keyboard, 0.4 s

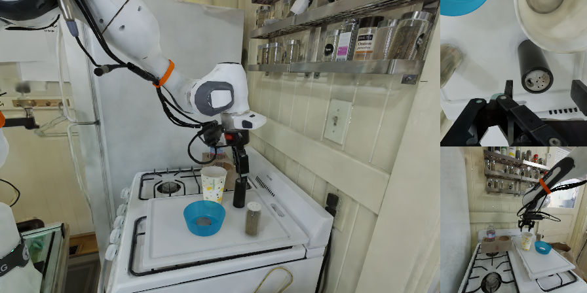R 84 327 658, 17 99 2, -13 0 99, 66. Camera 504, 1 33 94, 100 -4 0

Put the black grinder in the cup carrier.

> d3 f14 s1
